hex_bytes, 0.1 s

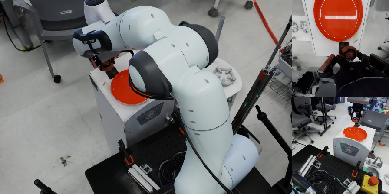R -170 1005 816, 0 100 0, -80 0 -60, 60. Camera 1068, 0 84 55, 100 0 0

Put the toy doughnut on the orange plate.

7FD7FC7F9800800800C50
